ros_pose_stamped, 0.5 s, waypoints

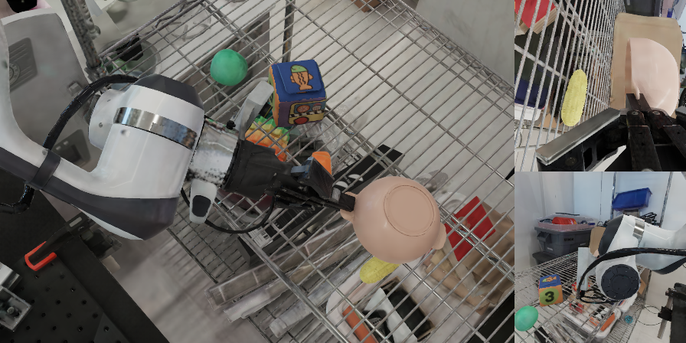R 633 -98 120, 55 -78 -30, 16 -25 95, 4. Camera 342 -249 852, 29 33 -90, 75 -66 0
pose: {position: {x: 0.6334, y: -0.0977, z: 0.1195}, orientation: {x: 0.770, y: 0.238, z: 0.182, w: 0.564}}
gripper: {position: 0.0039}

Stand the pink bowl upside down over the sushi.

pose: {position: {x: 0.6443, y: 0.0155, z: 0.0938}, orientation: {x: 0.797, y: 0.248, z: 0.165, w: 0.525}}
gripper: {position: 0.0000}
